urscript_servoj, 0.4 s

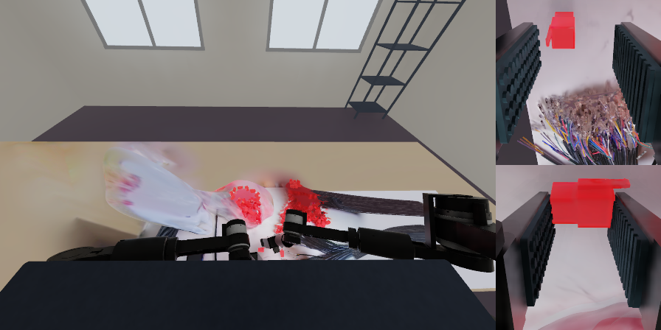R joints -49 67 -83 26 57 -119, 407 -122 23, 32 10 -94, -29 96 0, 27. L joints 48 92 -75 135 -65 7, 232 -85 87, 1 -28 -96, 100 4 0, 36. Torso joints 404. Base. Camera 105 -2 893, 70 -2 -72, -1 -100 2
servoj([-0.8572, 1.1721, -1.4421, 0.4592, 0.9885, -2.0740]) # right
rq_move(173) # right
servoj([0.8339, 1.6136, -1.3078, 2.3626, -1.1288, 0.1136]) # left
rq_move(147) # left
set_torso([0.404])
set_base([0.000, 0.000, 0.0000])

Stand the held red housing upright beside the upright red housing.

servoj([-0.8592, 1.1721, -1.4387, 0.4571, 0.9871, -2.0739]) # right
rq_move(128) # right
rq_move(142) # left
